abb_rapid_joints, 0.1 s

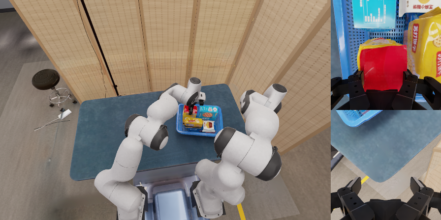R joints -47 -8 4 -133 1 125 -137, 356 -584 274, 0 0 -100, 75 -67 0, 85. L joints -38 41 -3 -82 2 122 14, 555 -216 153, 0 0 -100, -98 18 0, 55. Camera -151 6 1261, 55 -2 -84, -8 -100 -2
T_ROB_R: MoveAbsJ [-47.1,-8.1,3.9,-132.6,0.7,124.6,-136.9], vmax, fine, tool0;
T_ROB_R: g_MoveTo 84.6;
T_ROB_L: MoveAbsJ [-37.6,40.6,-3.2,-81.6,2.2,121.7,14.0], vmax, fine, tool0;
T_ROB_L: g_MoveTo 55.3;

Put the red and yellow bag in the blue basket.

T_ROB_R: g_MoveTo 84.5;
T_ROB_L: MoveAbsJ [-37.6,41.1,-3.2,-80.9,2.4,121.7,13.8], vmax, fine, tool0;
T_ROB_L: g_MoveTo 15.8;
